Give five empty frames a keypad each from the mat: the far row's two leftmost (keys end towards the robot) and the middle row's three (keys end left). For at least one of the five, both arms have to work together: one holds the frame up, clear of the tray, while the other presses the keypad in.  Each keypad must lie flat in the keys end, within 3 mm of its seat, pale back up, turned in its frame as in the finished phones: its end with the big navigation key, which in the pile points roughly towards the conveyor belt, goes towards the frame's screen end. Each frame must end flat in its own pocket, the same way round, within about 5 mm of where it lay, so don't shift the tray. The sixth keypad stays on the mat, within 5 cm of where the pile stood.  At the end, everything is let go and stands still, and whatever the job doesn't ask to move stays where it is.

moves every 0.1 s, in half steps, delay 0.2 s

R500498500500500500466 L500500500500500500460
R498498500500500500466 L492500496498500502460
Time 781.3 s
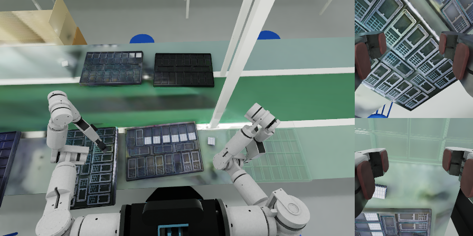C563 R605792337500600502509502400101e563746311 L387768341502600491576493435102e359725313

R498496500 L492500496498500502460e463476488
R498496500e526510507 L494500498500500502460e451470483
R498496500e528512510 L486498497500498502488
R504498498 L490498497500498502494
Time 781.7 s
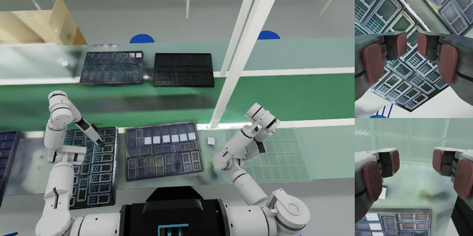C563 R604791338500600503510503400068e564746312 L387768341502600491575493434022e356723312

R500498498 Le467474488
R498498500 Le459468486
R498496500 L494498498
R498496500
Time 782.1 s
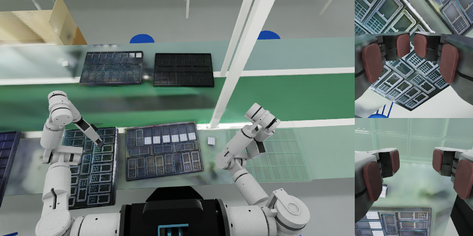C563 R604790337500600503509503400067e566747313 L387768341501600492576494435015e352720311

Re500494504 Le478482491
R498500498 L500500498e476480491
R498498498 L498498498
hold
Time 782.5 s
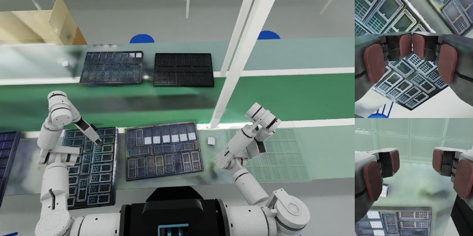C563 R605789337501600503509503400067e566747313 L387768341501600491576494435015e350718310

hold
hold
hold
hold
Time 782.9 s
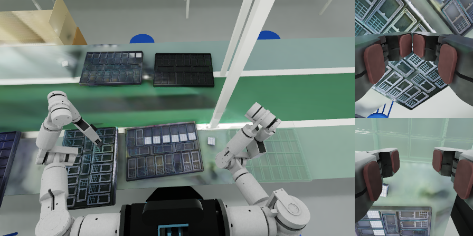C563 R605789337501600503509503400067e566746313 L387768341501600491576494435015e349717309

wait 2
R508504504498502504500e512498507
R525512517497508510500e535494520
R546520531497516516500e564490534
R564528542497522526500e592484543
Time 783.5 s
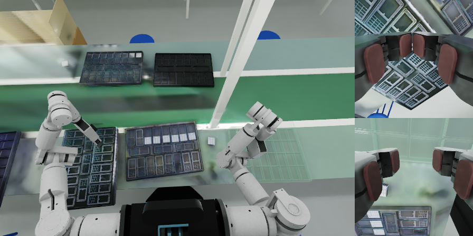C563 R606790339497600502507502400067e572745316 L387768341501600491576494435015e349717309

R575528550498528534500e616476547
R577522558504532540500e632470541
R574510566510532545500e640464532
R570494570515532547500e639460520
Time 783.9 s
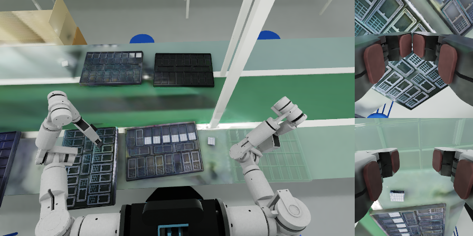C563 R621796350473596504487501401067e593741323 L387768341501600491576494435015e349717309

R564476568520530545500e630462507
R555464561520524539500e612466498
R545464549518518529500e585472493
R528476530511512519500e548484495
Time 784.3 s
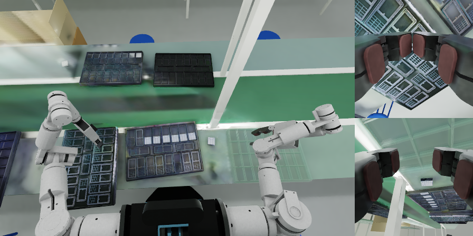C563 R634792365446580525466506406067e617734327 L387768341501600491576494435015e349717309

R511490511504506506500e518494497
hold
hold
hold
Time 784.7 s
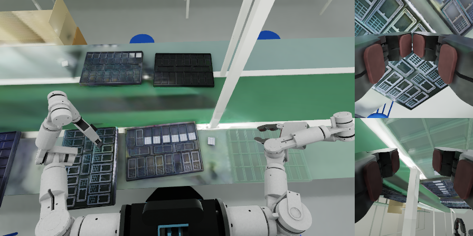C563 R638789369442575532460507409067e627731326 L387768341501600491576494435015e349717309

hold
R496502498500500502500e502500500
R488506493496500508500e504500498
R479510489489502513500e506498498
R469514484483504517500e506498498
R457514478479504521500e506498498
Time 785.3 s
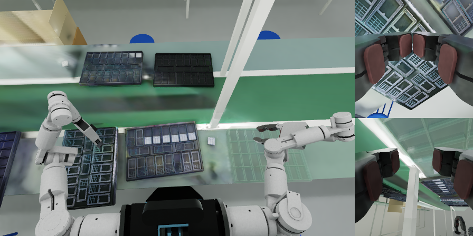C563 R635790368438573529459502409067e627731326 L387768341501600491576494435015e349717309

R448514471474502527500e510498499
R440514469470502530500e514498497
R430508464466500532500e512498497
R424502458462496534500e514496497
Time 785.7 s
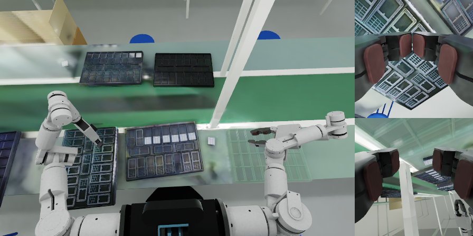C563 R624794362425564517459475412067e629730325 L387768341501600491576494435015e349717309

R420494453460494534500e516496495
R419486451460490532500e514500495
R421478449458486530500e516500495
R425468446458482528500e518498493
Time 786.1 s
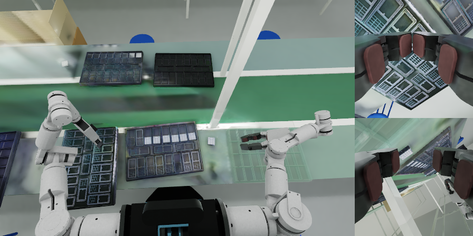C563 R606793352411545496473440425067e632730324 L387768341501600491576494435015e349717309

R429460444463478524500e518500493
R437456444467474520500e518500493
R447456445469470514500e521502491
R455454447475468509500e521502491
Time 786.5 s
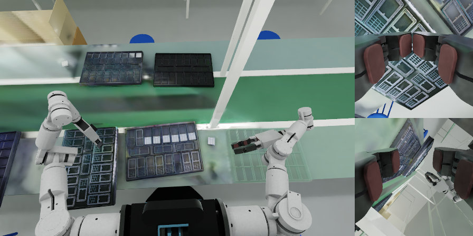C563 R591785339407524470496416445067e636730323 L387768341501600491576494435015e349717309

R467456450482468505500e519504491
R477460455484468499500e523502489
R484464463492470494500e516502493
R492474469499472488500e517508491
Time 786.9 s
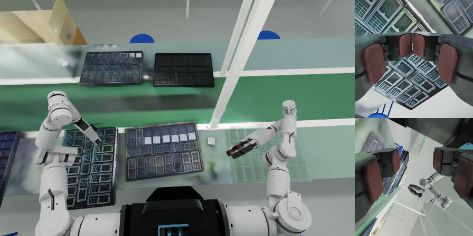C563 R583775328417514447510408461067e641731321 L387768341501600491576494435015e349717309

R491472483507478488500e521512487
R496478492511484485500e521508487
R502486500513490481500e517506489
R503488510517494481500e515506491
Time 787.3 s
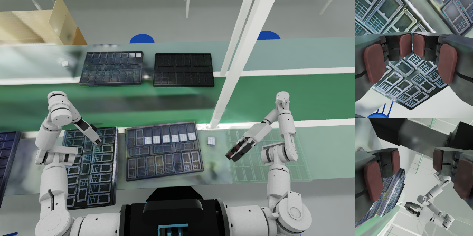C563 R582771323430525433504408462067e644732319 L387768341501600491576494435015e349717309

R505488516519500479500e510506493
R505488524519506479500e513508491
R506488530521508483500e510506493
R506488534521512485500e508506494
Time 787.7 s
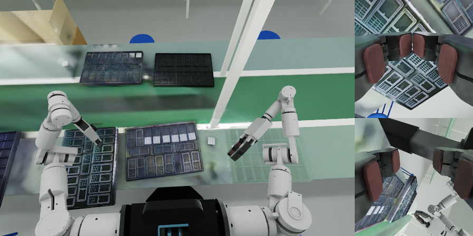C563 R583768327436544437489414450067e647734317 L387768341501600491576494435015e349717309

R506486536519514485500e508508492
R506486534517516487500e506506494
R506486532515516491500e506508494
R506486528514514493500e504506496
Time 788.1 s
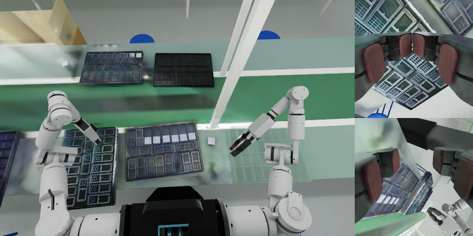C563 R585766334436560452473424441067e649735315 L387768341501600491576494435015e349717309

R505488522510512495500e504504496
R503490516508508496500e504502498
R503494510504504498500e502502498
R502498504e500500500
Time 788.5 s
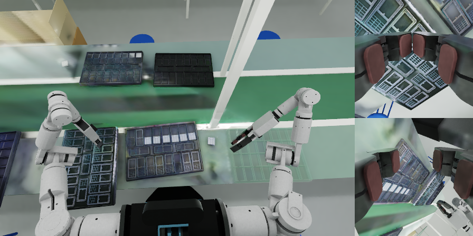C563 R586763339435566463464430438067e650736315 L387768341501600491576494435015e349717309

hold
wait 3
R498506502498502498500e500502500
R494518506495506490500e494504502
R489536511491512481500e486506505
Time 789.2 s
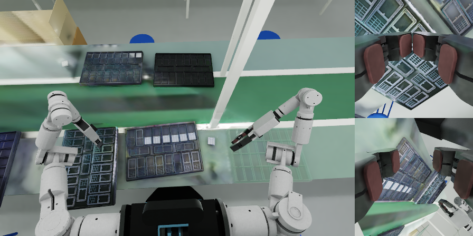C563 R586763340435567464463430438067e649736315 L387768341501600491576494435015e349717309

R485552517487518473500e479508509
R481566519484522465500e471508510
R481576523484526461500e465510514
R481582525488528457500e461512514
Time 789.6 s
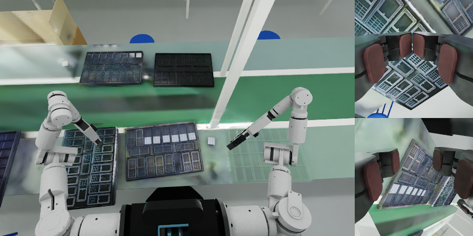C563 R584774344444576465441435453067e646737316 L387768341501600491576494435015e349717309

R478584527491530453500e457512514
R476584531495532454500e453512513
R476580535500534456500e453514511
R474572535506534458500e451516509
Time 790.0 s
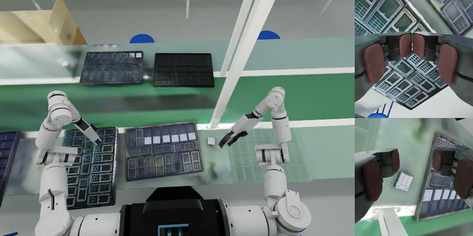C563 R580792351465589471412458476067e637739319 L387768341501600491576494435015e349717309

R470564534510530463500e452514507
R466556534514528469500e452514507
R466546534516526473500e456514504
R462536530515522479500e458510504
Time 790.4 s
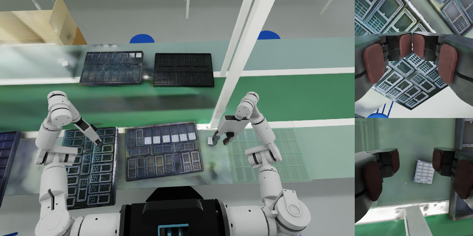C563 R574806360487598484401486500067e627742321 L387768341501600491576494435015e349717309

R462526526517518485500e464510502
R469518522515514489500e472510500
R475512515510510493500e478506501
R484506507506506496500e488504499
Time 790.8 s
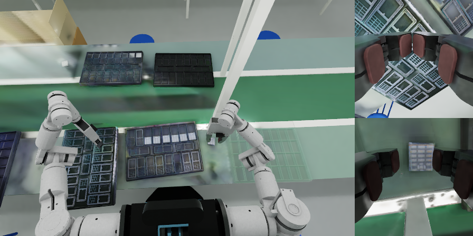C563 R567812366498600497401498515067e620744321 L387768341501600491576494435015e349717309

R494504502e496502500
hold
hold
hold
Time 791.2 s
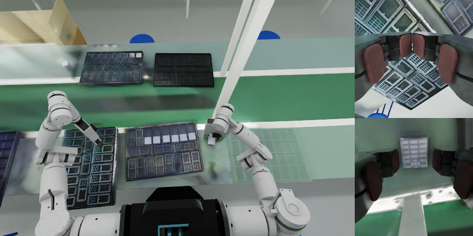C563 R565813367500600500401500517067e617745321 L387768341501600491576494435015e350718310

hold
L513510513498494498500e506504502
L548540541498476496500e525518511
L584580575498454496500e549536521
L603616600498442498500e567546526
L602640612500438504500e579552524
L586650613504440508500e585552521
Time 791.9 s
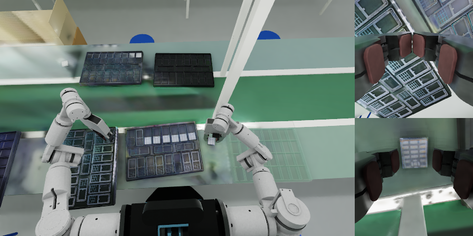C563 R565813367500600500401500517067e617745321 L403783357507599493592491463015e358723313

L565642598507450510500e577550512
L546612573507464510500e564538508
L526568542506480508500e540522504
L509526513502494504500e514508501
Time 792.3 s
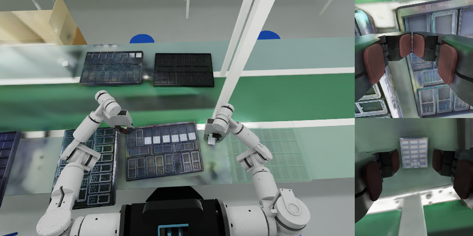C563 R565813367500600500401500517067e617745321 L417812380502600500600498501015e372732316

L502504500
hold
hold
hold
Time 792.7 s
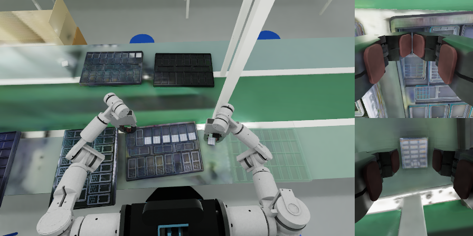C563 R565813367500600500401500517067e617745321 L418815382500600501600500504015e376734317

L502508500e500506498
L504520500e500512496
L504524498e498512494
L502512498e498506496
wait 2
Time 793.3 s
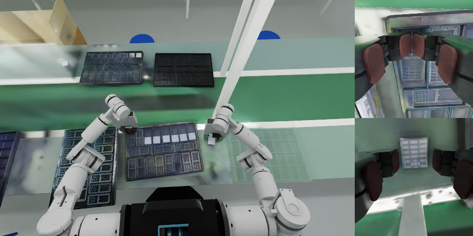C563 R565813367500600500401500517067e617745321 L419818382501600501600499504015e376735316

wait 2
L498502500
L498504500
L498506500
L498504500500498500500
L498504500
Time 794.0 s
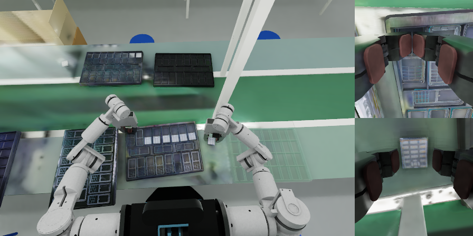C563 R565813367500600500401500517067e617745321 L419818382501600501600499504015e376735316

hold
L500504498
L500506500
L500506500
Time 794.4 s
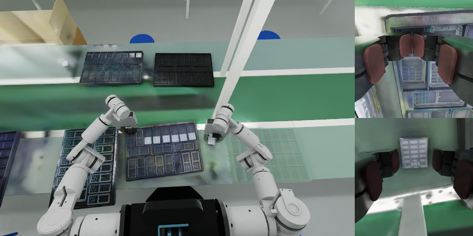C563 R565813367500600500401500517067e617745321 L419819381501600501600499505015e376736316

L500504500
L500504500
L500502500500500500506
L500502500500500500506
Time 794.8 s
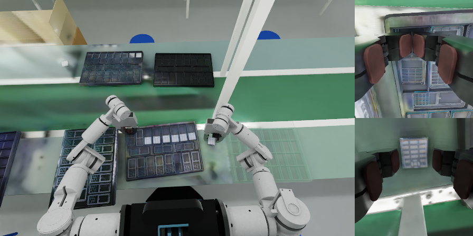C563 R565813367500600500401500517067e617745321 L419820382501600501600499505015e376736316

L500502500
L500502500500500500505
L500502500500500500507
hold
